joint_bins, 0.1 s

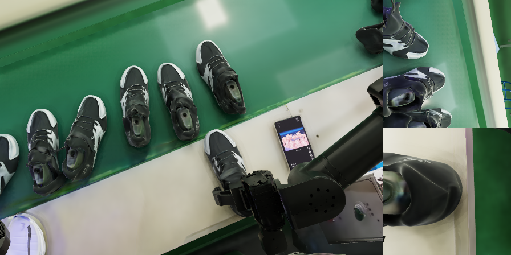R joints -78 -49 127 -142 61 21 78, 242 -114 36, 30 -1 -95, 3 100 0, 94. L joints 26 27 46 -132 14 52 -52, 373 440 165, 78 -30 -56, -36 -93 0, 94. Camera 207 25 943, 23 -9 -97, -38 -92 0

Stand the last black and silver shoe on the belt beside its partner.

130 129 129 131 129 128 126 255 128 128 128 128 128 128 128 255
